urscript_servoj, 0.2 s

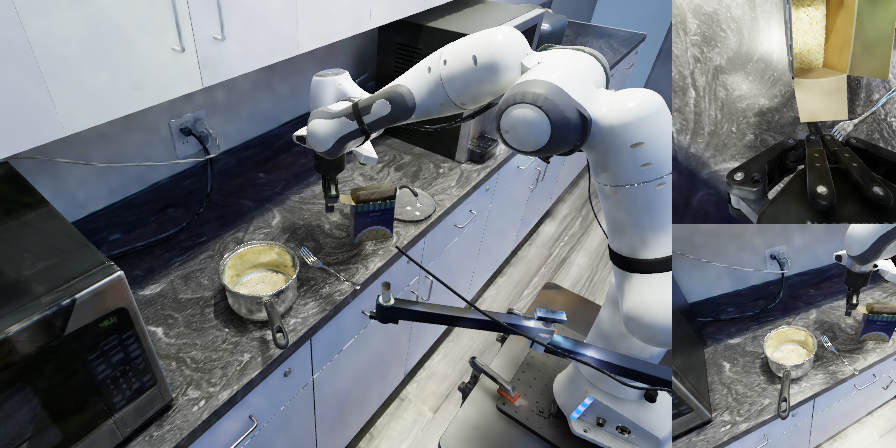R joints 10 30 -12 -94 7 124 -55, 679 5 110, -1 0 -100, -77 64 1, 0. Camera 57 716 798, 51 -60 -62, -76 -65 0
servoj([0.1737, 0.5176, -0.2014, -1.6484, 0.1289, 2.1648, -0.9642])
rq_move(255)

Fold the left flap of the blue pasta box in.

servoj([0.1769, 0.5129, -0.2033, -1.6588, 0.1287, 2.1707, -0.9652])
rq_move(254)
